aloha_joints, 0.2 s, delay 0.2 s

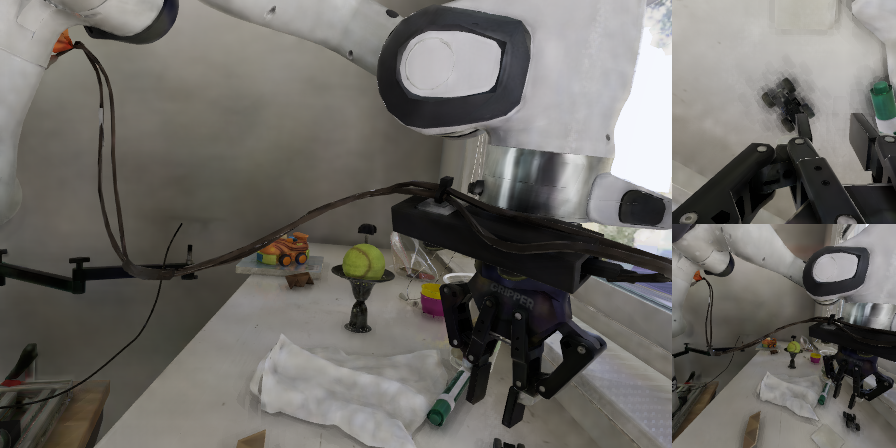R joints -7 21 -26 -99 16 116 -61, 561 -299 48, 1 9 -100, -38 92 8, 32. Camera 317 -586 240, 28 95 -14, 96 -27 8
[-0.114, 0.360, -0.462, -1.735, 0.278, 2.018, -1.057, 0.37]

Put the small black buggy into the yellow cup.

[-0.123, 0.342, -0.431, -1.755, 0.180, 2.069, -1.369, 0.50]
